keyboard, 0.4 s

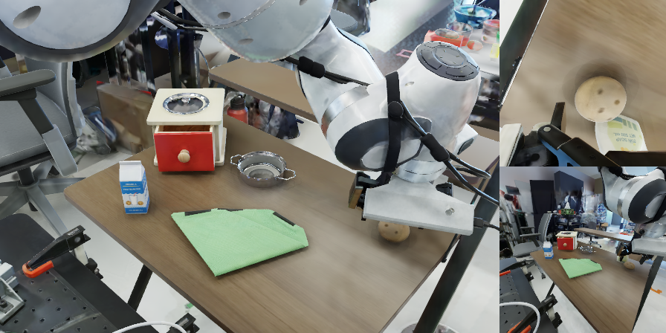R 238 520 598, 6 95 31, -98 -1 22, 88. Camera 568, 0 57 82, 100 0 0

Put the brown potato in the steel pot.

> d1 f7 s1
